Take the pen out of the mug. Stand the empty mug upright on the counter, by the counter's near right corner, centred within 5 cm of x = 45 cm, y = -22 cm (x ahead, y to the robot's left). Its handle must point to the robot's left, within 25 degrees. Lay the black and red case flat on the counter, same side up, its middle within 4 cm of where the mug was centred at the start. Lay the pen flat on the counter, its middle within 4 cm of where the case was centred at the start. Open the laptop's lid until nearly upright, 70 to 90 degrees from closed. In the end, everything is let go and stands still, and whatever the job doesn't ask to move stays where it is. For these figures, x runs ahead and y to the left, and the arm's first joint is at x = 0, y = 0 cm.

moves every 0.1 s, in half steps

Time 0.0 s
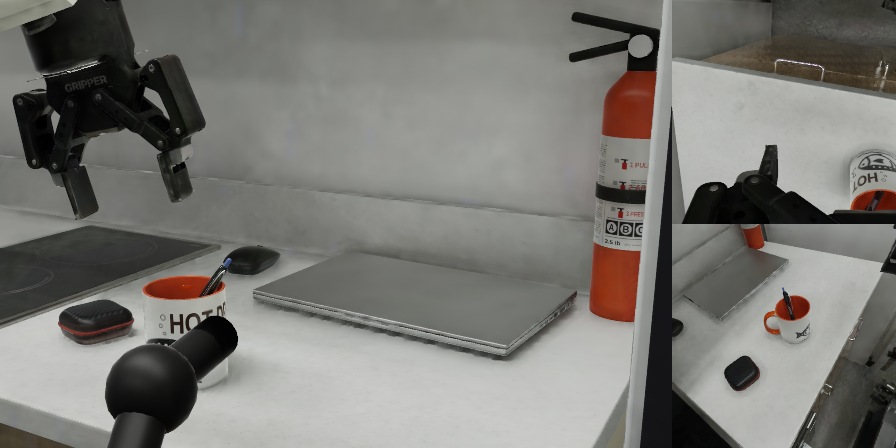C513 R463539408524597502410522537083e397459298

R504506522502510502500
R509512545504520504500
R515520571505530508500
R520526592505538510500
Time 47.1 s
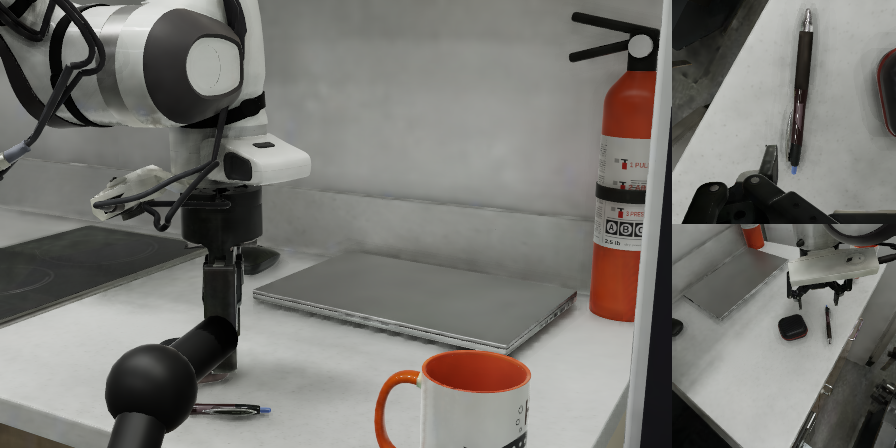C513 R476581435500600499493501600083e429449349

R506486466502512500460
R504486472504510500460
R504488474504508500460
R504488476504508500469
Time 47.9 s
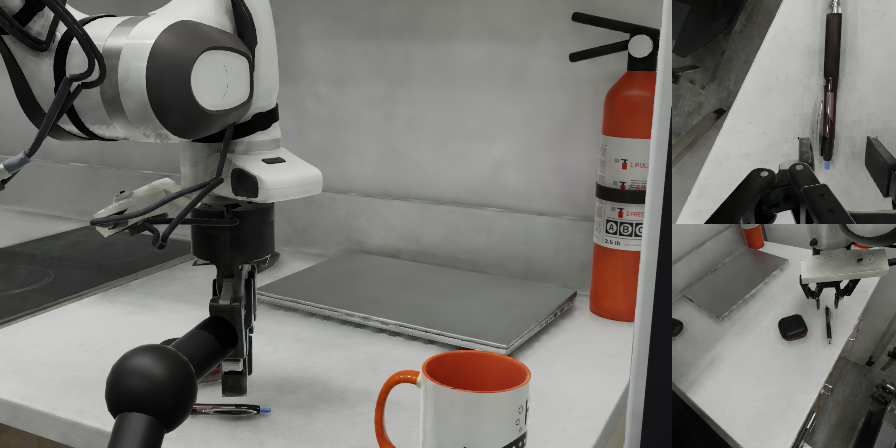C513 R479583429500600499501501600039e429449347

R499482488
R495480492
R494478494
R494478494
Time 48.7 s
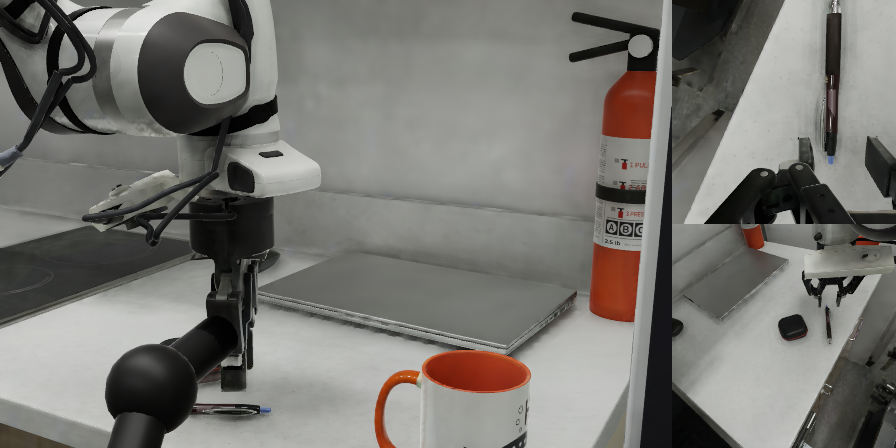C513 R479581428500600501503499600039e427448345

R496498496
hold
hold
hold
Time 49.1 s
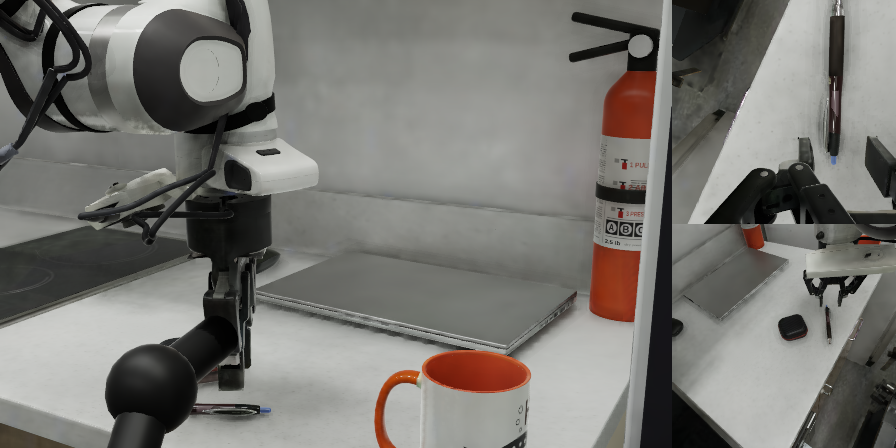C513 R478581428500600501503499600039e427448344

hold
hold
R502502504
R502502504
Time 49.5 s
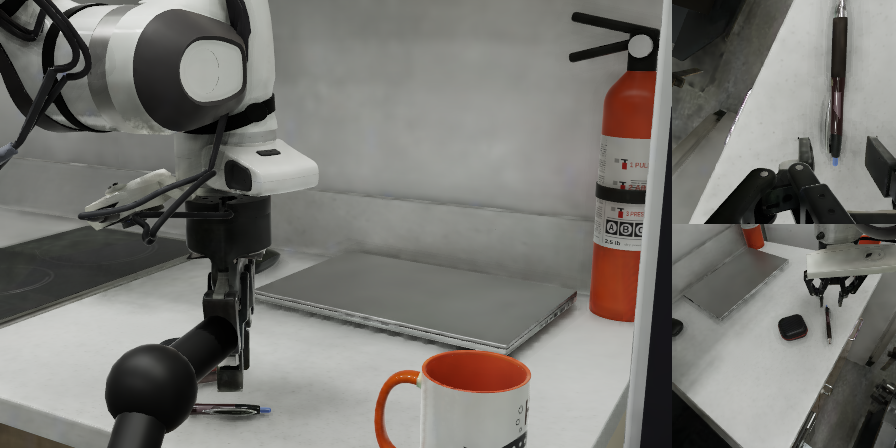C513 R478581427500600500502500600039e427448344

R502502504
R502502504
R502518506
R501536508
R501548510
R503554512
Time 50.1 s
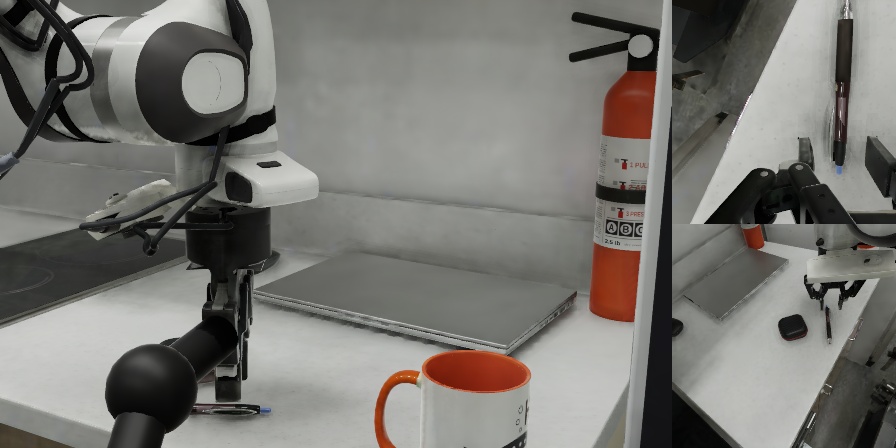C513 R477584427499600499502501600039e428449346

R503548514
R505538512
R505528512
R505520510
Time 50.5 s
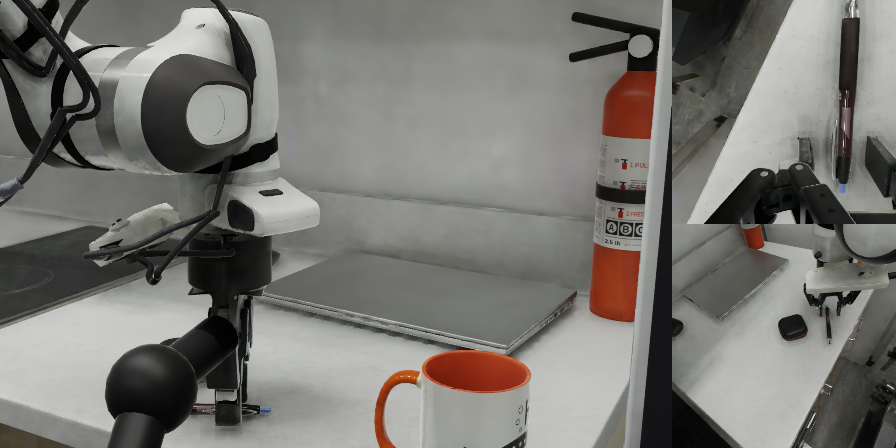C513 R477589428498600499502501600039e431449350

R505512510502500496461
R505508510502500494461
R507506511502500494463
R507504509502500494472
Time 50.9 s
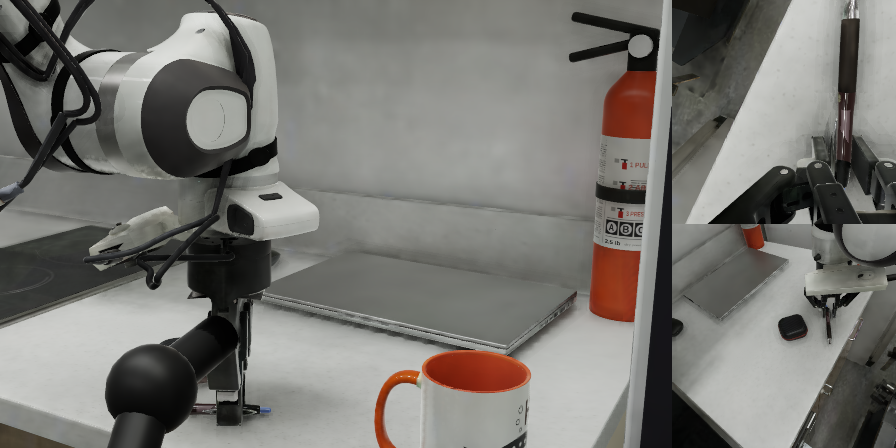C513 R477590428498600499502501600016e431450350

R507504509502500494481
R508504505502502496486
R506506504500502496486
R504504500500502498487
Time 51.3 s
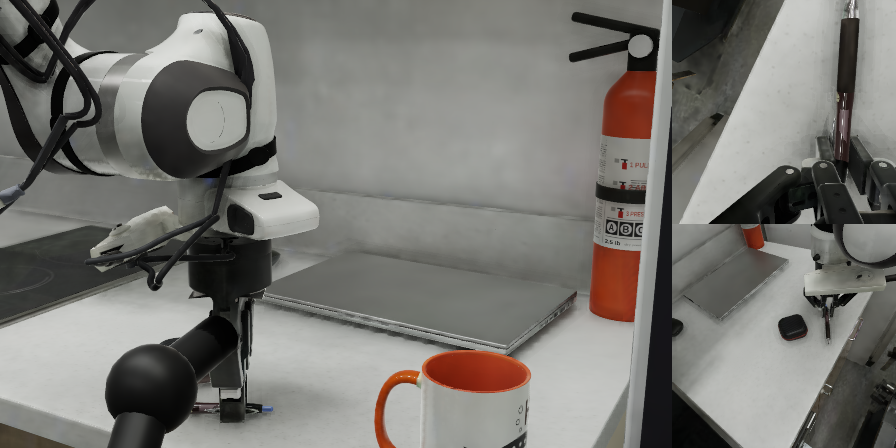C513 R477590429499600500501500600013e431450350

R504504500
R504506500
R502506500
R502504500
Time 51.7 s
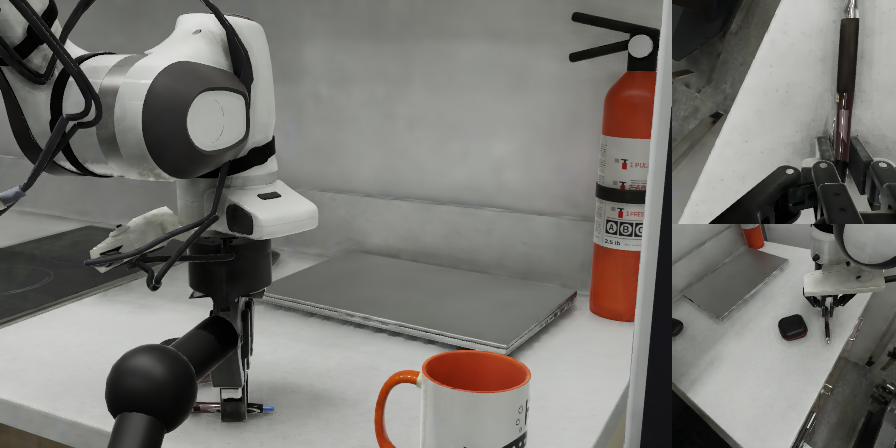C513 R478590429500600500502500600013e431450351

R500474498
R500442496
R494406506
R483374509498504500490
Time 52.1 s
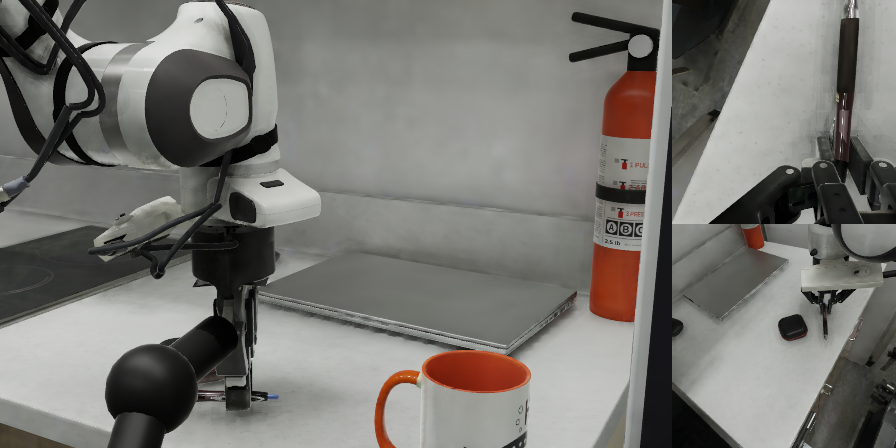C513 R479586431500600501503499600013e430449349

R460388527498508502490
R439414544498512502490
R422446557498514504490
R433468541498510506490
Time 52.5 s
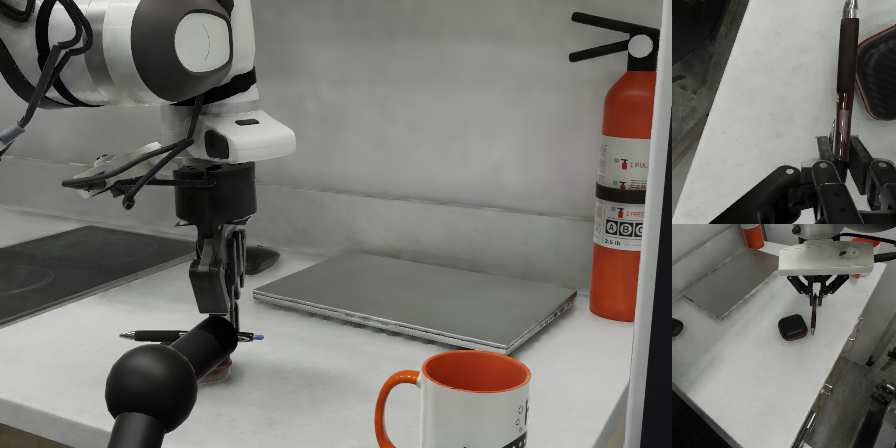C513 R474575438503600502508498600013e426448346

R435480544496510506490
R436484550495512508490
R431486563495514508490
R442488550493510508490
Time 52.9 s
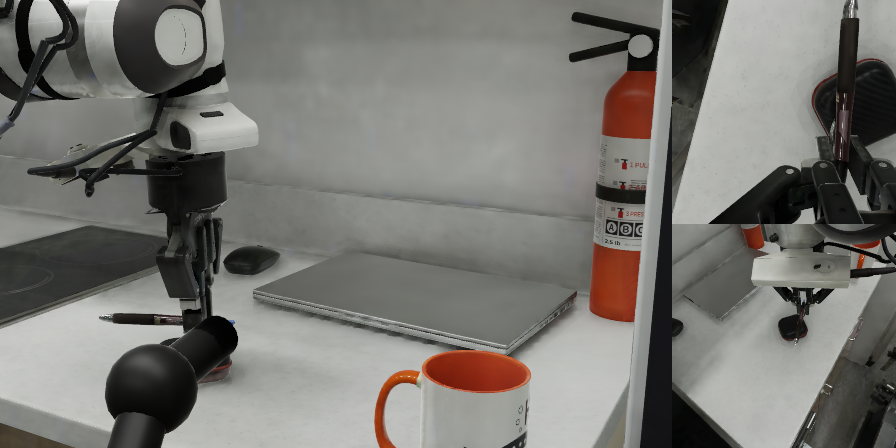C513 R466574447502600503515497599013e426449349

R440488554494510506490
R440488556494512506490
R433486565494514506490
R446484550494510504490
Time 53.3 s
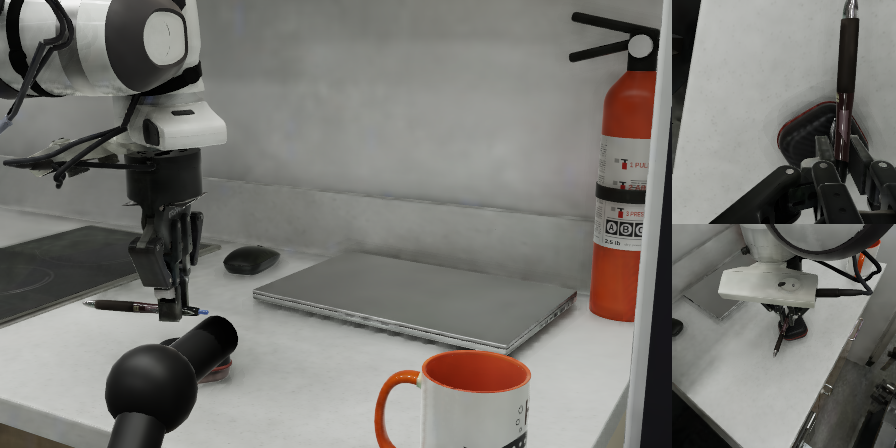C513 R458575456501600503521497598013e428450355

R446484552494510504490
R444486554492510503490
R437484564492512503490
R446484550492508503490
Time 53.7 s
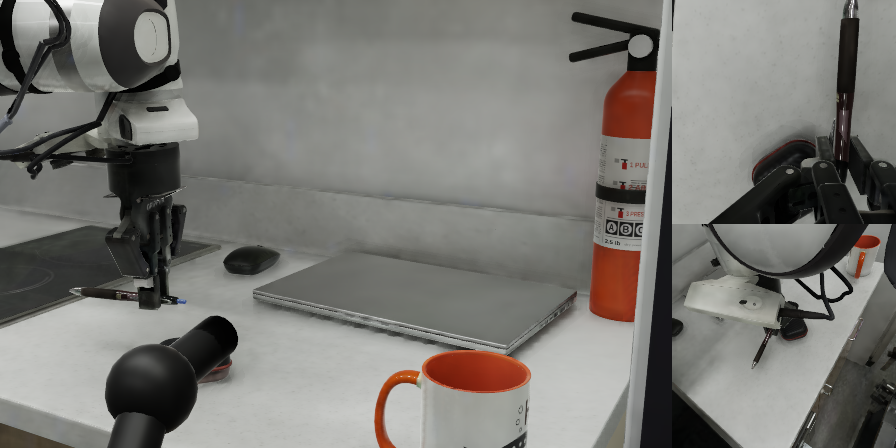C513 R451575465501600503528497596013e429452360

R446488554494510502490
R444490556494510502490
R440492562492512501490
R442512556492510503490
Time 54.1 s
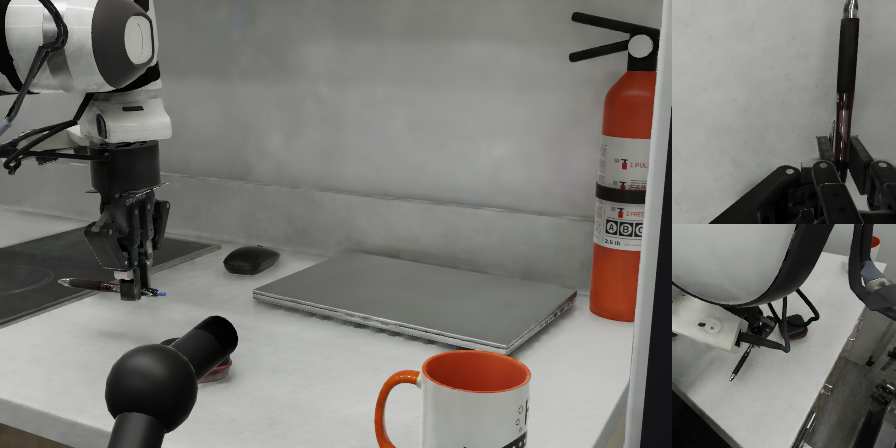C513 R444576474501600503533497594013e431455367

R451528547492508503490
R464536534492506501490
R477536518494504502490
R485530511
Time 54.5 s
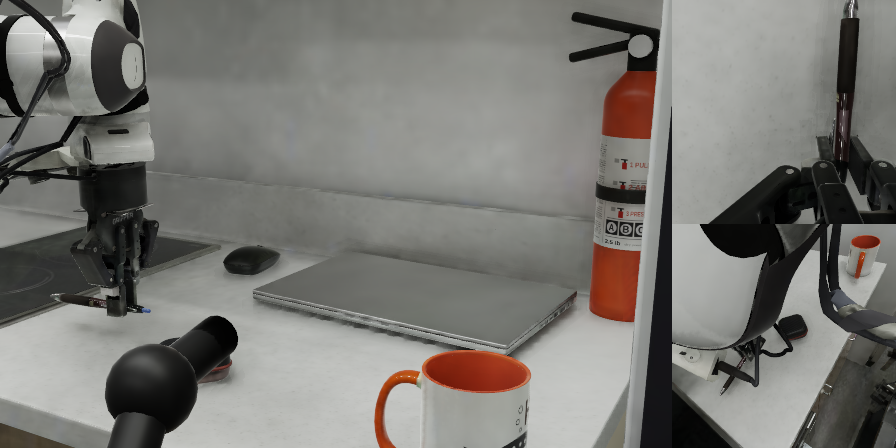C513 R439583479500600501537499593013e432459374

R492522505
R494512504
R494502502
R494498502
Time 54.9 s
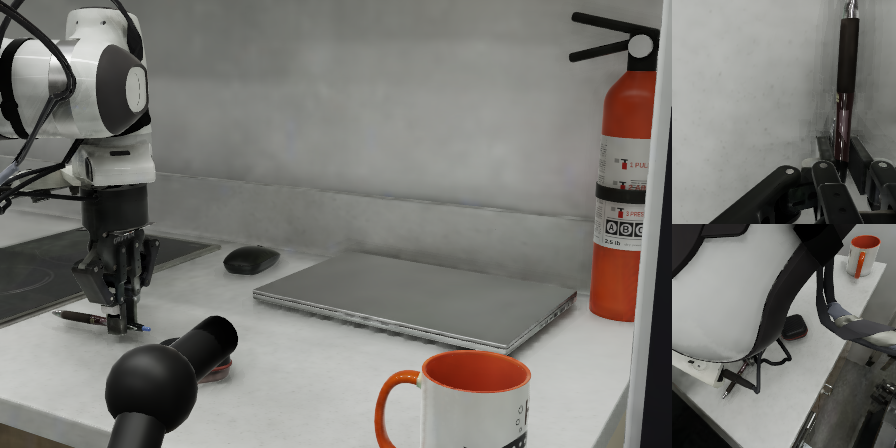C513 R439588479499600501538499593013e433461377

R494498500
R494494500
R494498500
R494498500
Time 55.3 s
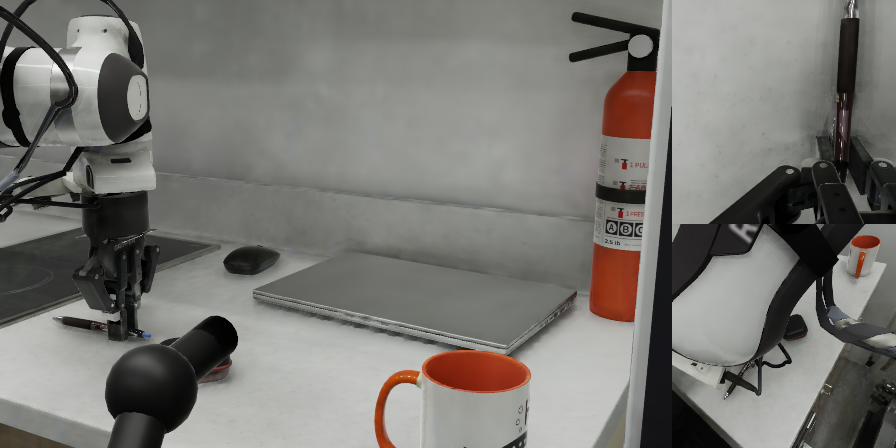C513 R439590480499600501538499593013e434462378

R494496500
R500500500500500500490
R500500500
hold
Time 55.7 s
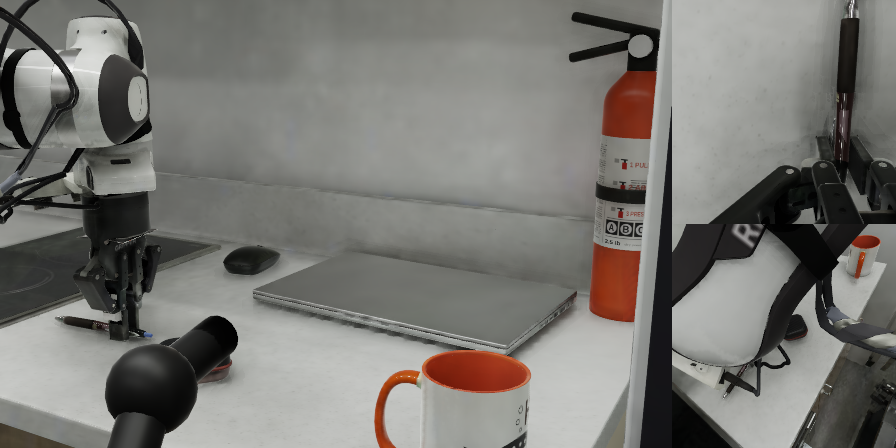C513 R439590480500600502539498592013e434462378

hold
hold
hold
R498498496498498500519
R498494496498498500519
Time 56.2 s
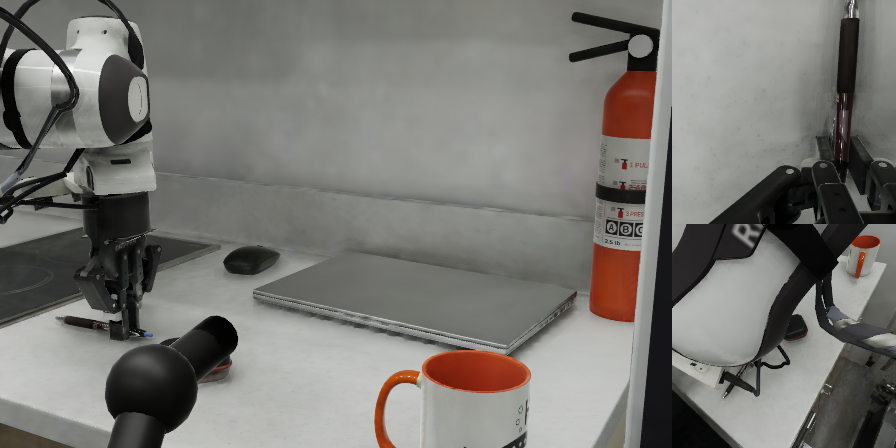C513 R439590481500600502539498592017e434462378

R498494496498498500519
R498494496498498500511
R498464496
R498434494
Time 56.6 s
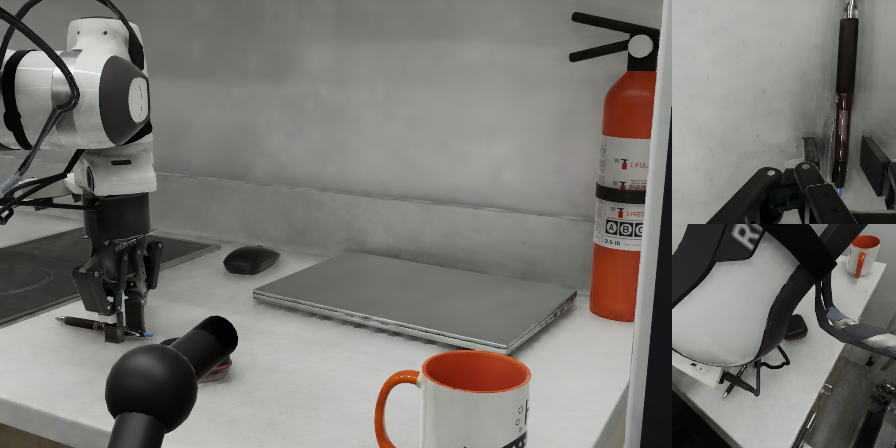C513 R440590481500600502539498592032e434462377

R515392481506494500500
R530356466512490499500
R546364443518484499540
R554388422522480498540
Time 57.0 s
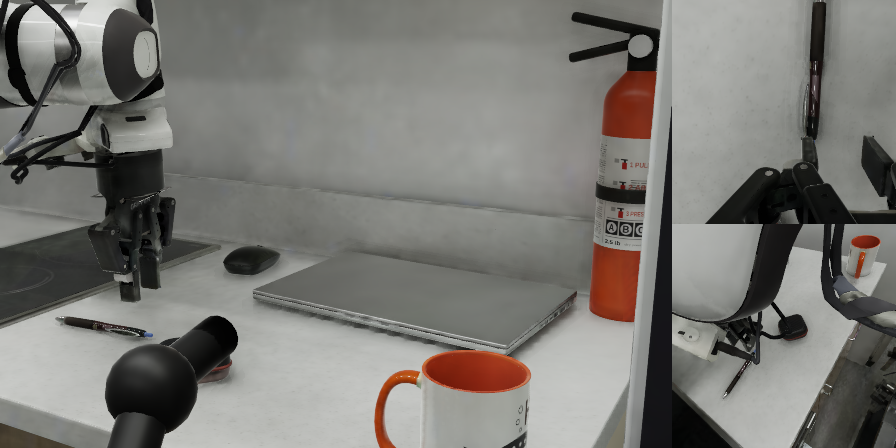C513 R446576481501600509535492593039e432457370

R557418406526478498540
R536450422522484500540
R538460422522484498532
R543462425526482498523
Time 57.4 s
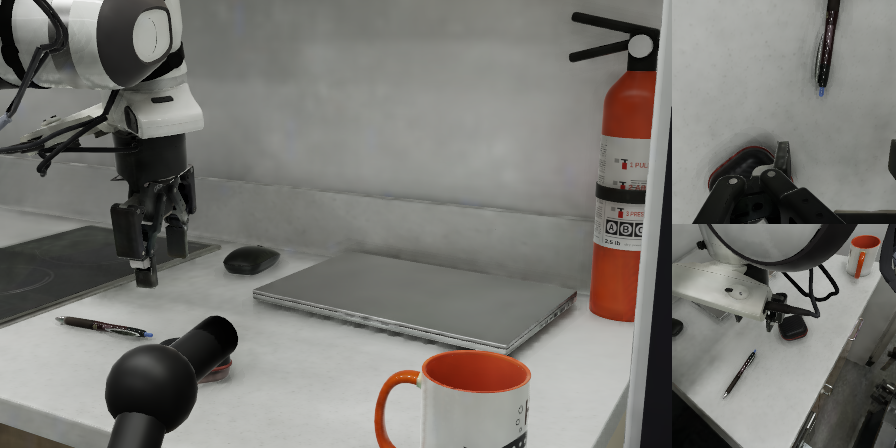C513 R454570473500598519527481595072e429452358

R554458422530480496515
R564458414532478494507
R568460411532478494500
R564464410532478494500
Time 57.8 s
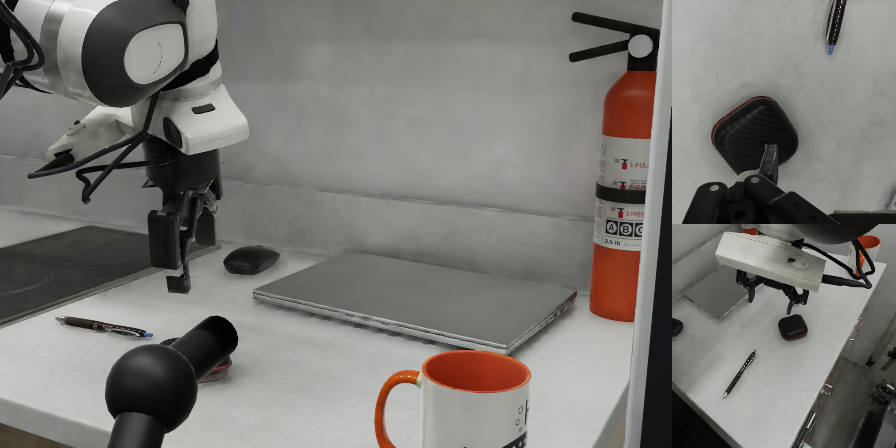C513 R465567464499594533517467593083e426449349

R564474412534478494500
R562482416535478492500
R558488420535476492500
R553498426535476492500
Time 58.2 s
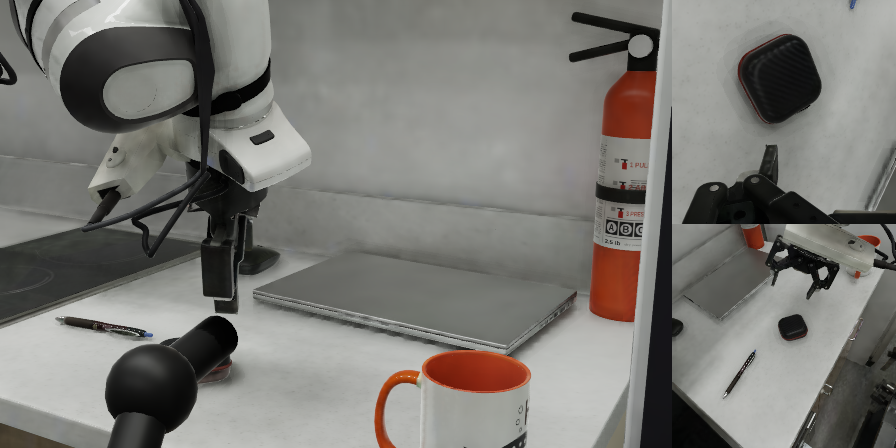C513 R477567453496588547507453588083e425448343

R553502430535476492500
R553508434535478492500
R533500454526482494500
R531504460526482498500
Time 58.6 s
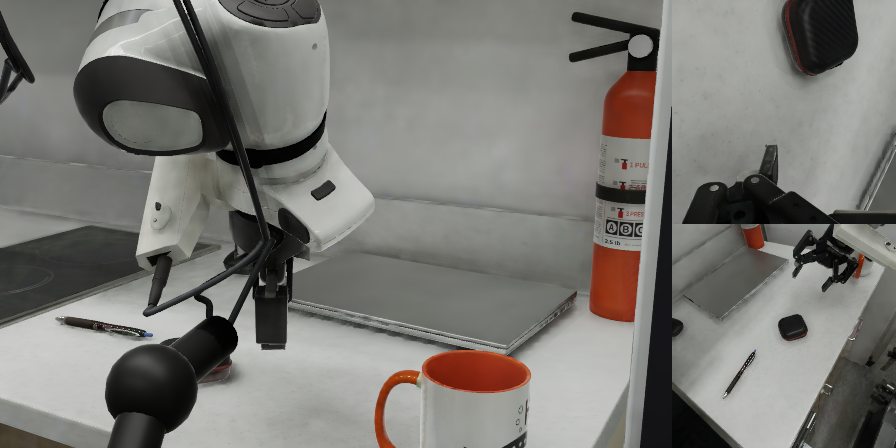C513 R487571443495581558498442581083e428448340

R531508464528480498500
R537514462530480498500
R534514466526484498500
R525520484522488498500
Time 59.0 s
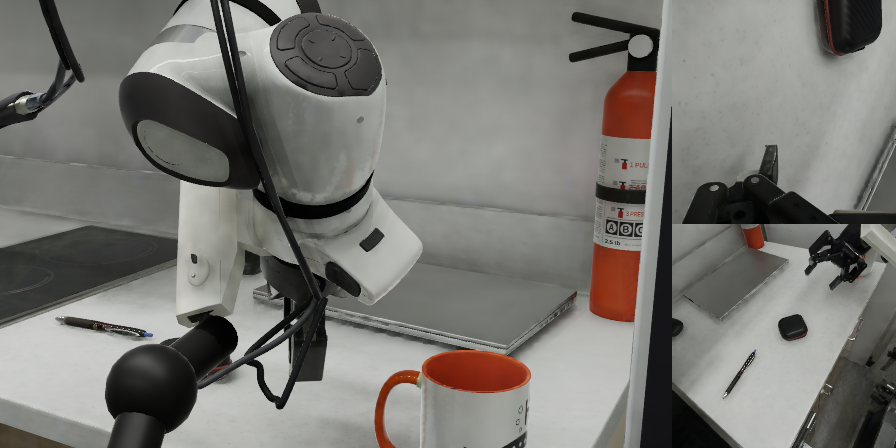C513 R493574436490575565491434574083e431448341

R512522505516492499500
R505524518514494499500
R504522522510494499500
R506518523510496499500
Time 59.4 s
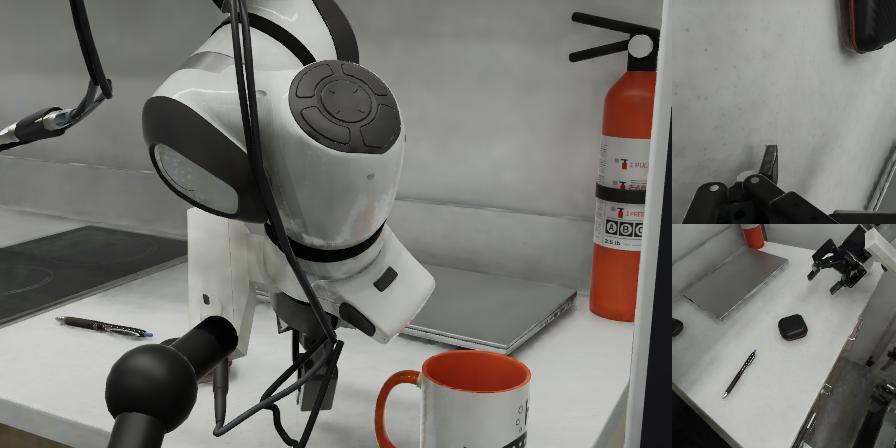C513 R493580436488573567488432572083e434449345

R507510519510498499500
R507504521510498499500
R504498524510500499500
R502496526510500499500
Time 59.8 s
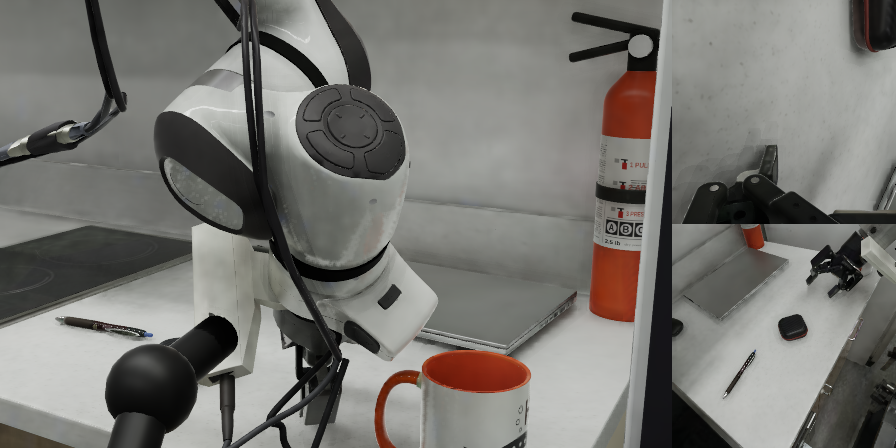C513 R494583437488572568488431571083e436450349

R500496528508500499500
R498492526508500501500
R496490524508500501500
R497488520508500501500
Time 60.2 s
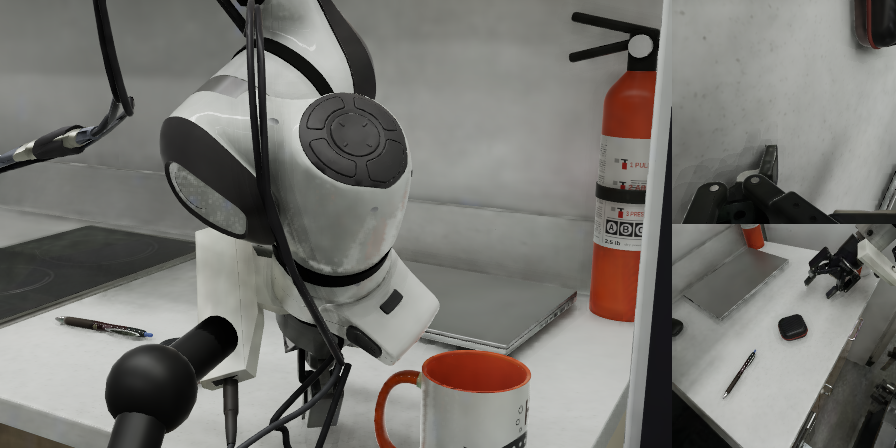C513 R494584438488572568488431571083e437451351

R497486518508500499500
R497484518508500499500
R497484518508500499500
R497486514506500498500
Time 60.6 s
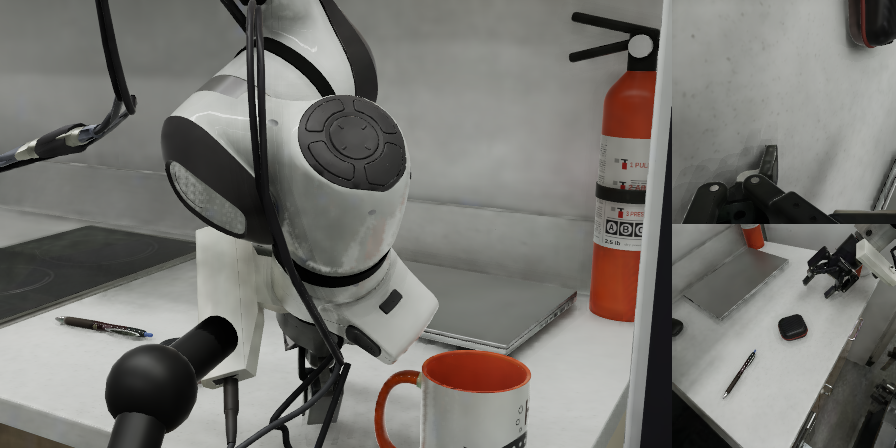C513 R494583439488571569488430570083e437451351

R497490508
R498492504
R498494500
R498496498
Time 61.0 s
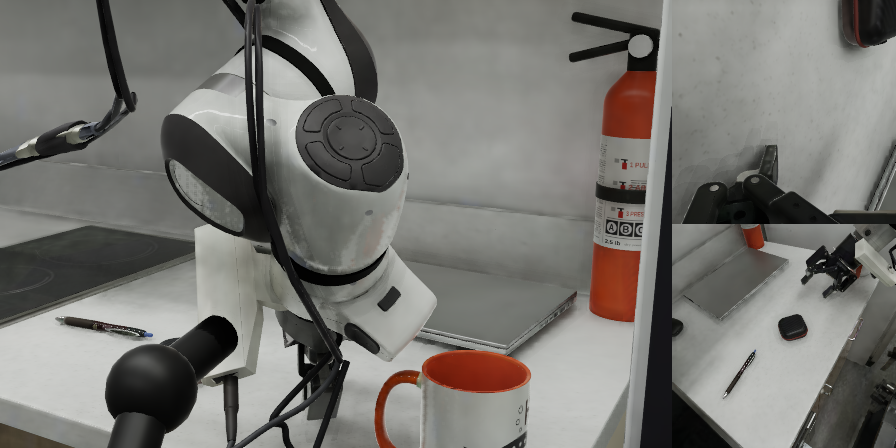C513 R494583440488570570487429569083e437451351

R498496498
R498496498
R498496498
R498496498
R498496498
R496498498
R496500496
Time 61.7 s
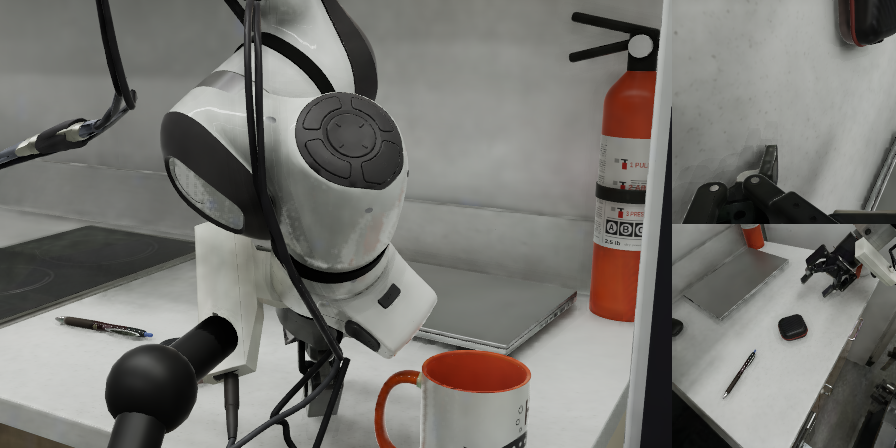C513 R494582441488570570487429569083e437451351

R496502496
R496502496
hold
hold
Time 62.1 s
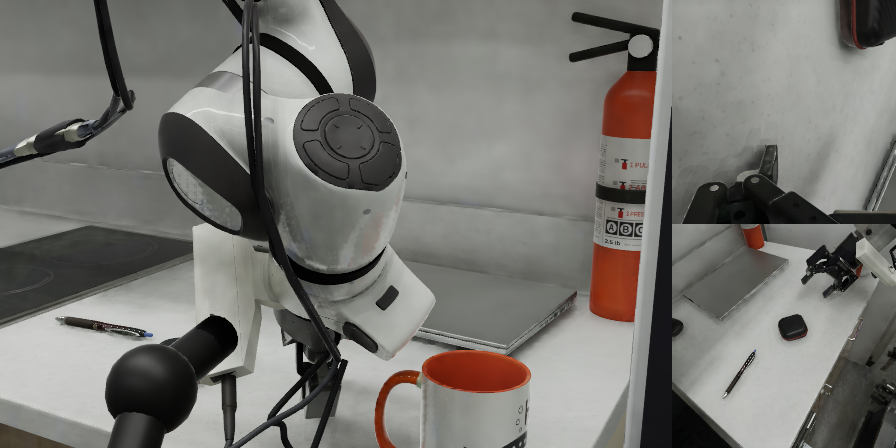C513 R494582440488570570487429569083e436451350

hold
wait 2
R504472504
R505446508496504500500
R514442529484514497500
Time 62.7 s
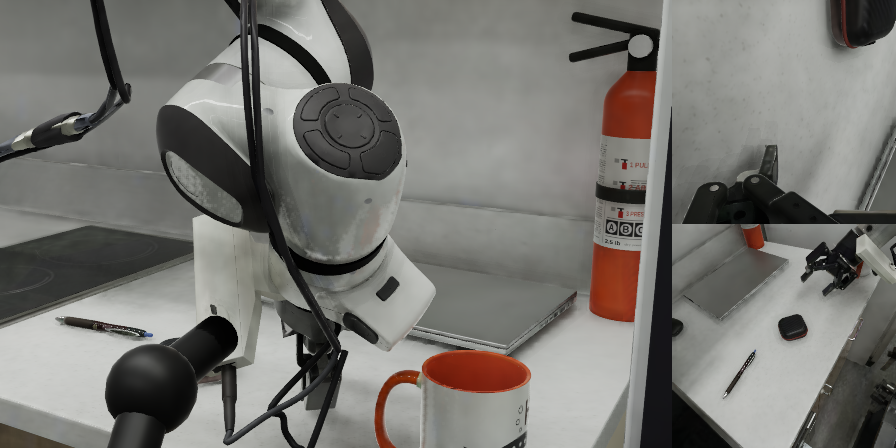C513 R494579441489570570488429569083e435450349

R521450550472526492500
R525464570465534490500
R526480582463536487500
R531494578463536489500
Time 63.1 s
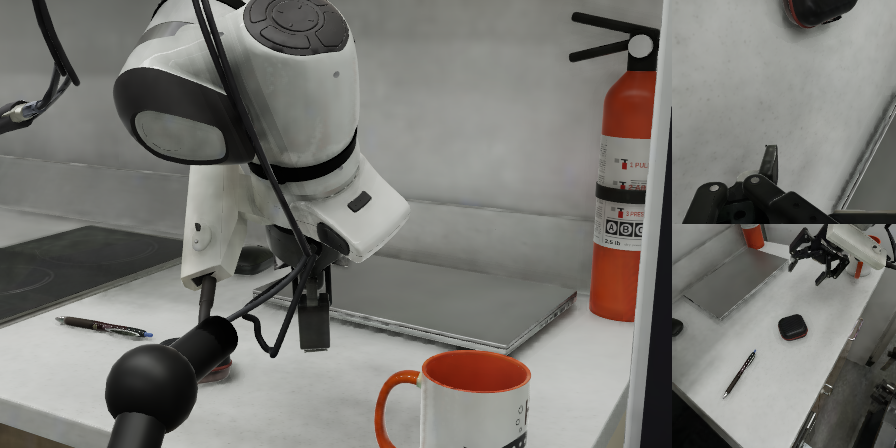C513 R496572448502581559495441581083e432449348

R534506565473530490500
R538514555474528492500
R539518547478524492500
R540516553478526492500
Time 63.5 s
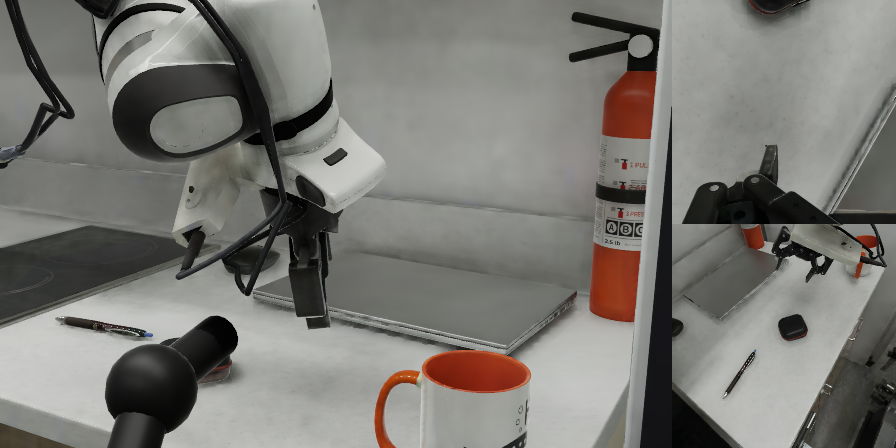C513 R498571455512587548503451587083e432450352

R536514553482526493500
R538512565482530493500
R534512559484526493500
R541514573496532494500
